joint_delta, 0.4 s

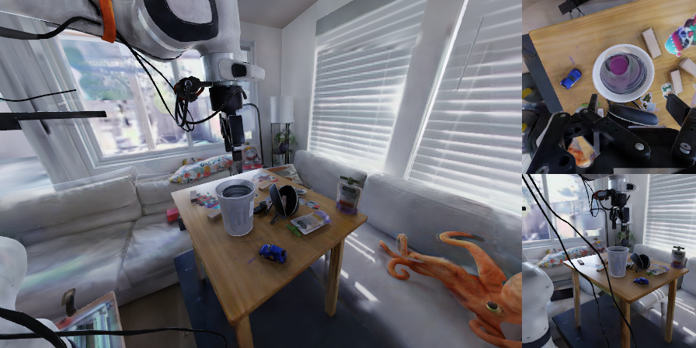R joints -2 -20 0 -115 -1 96 22, 450 -24 231, 2 0 -100, 40 92 1, 88. Camera 201 -385 356, 64 67 -38, 71 -70 -3

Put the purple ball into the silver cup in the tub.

R500510501511499489501500
